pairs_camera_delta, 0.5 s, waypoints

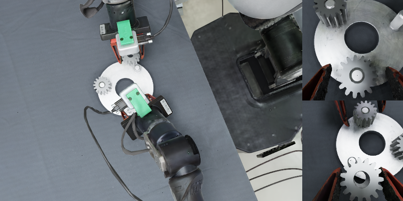R -48 -108 790, 13 75 65, -98 19 -3, 42. L -34 13 806, -37 -38 85, 82 -57 10, 61. Camera 823, 0 -17 -99

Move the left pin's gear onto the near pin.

R: position x=-22 y=-25 z=+5 rotation rx=+0.3 ry=-0.2 rz=+0.3 grip=-17 | L: position x=-3 y=-2 z=-3 rotation rx=+0.5 ry=-0.2 rz=+0.1 grip=-36
